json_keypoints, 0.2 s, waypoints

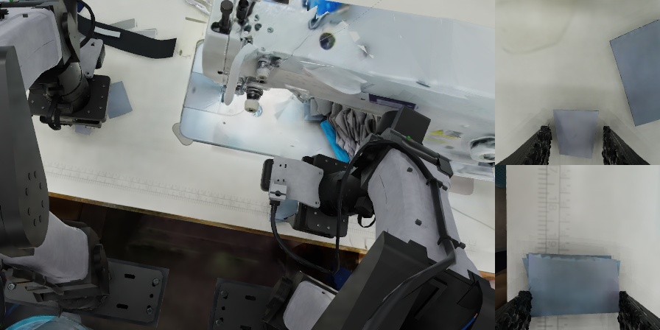R 170 -129 25, 4 37 -93, 100 1 5, 58. L 237 210 13, 0 0 -100, 12 -99 0, 36. Camera -3 -2 708, 30 -7 -95, 17 -98 12
{"right": {"points": [165.4, -173.7, 136.8, 131.3, -129.6, 23.7, 208.9, -128.9, 27.2]}, "left": {"points": [236.1, 209.8, 133.0, 239.8, 182.1, 13.0, 233.2, 238.1, 13.1]}}

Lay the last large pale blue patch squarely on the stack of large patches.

{"right": {"points": [165.4, -173.4, 136.9, 131.8, -129.4, 23.8, 208.1, -128.9, 27.1]}, "left": {"points": [236.1, 209.8, 133.0, 239.8, 181.9, 13.0, 233.2, 238.2, 13.1]}}
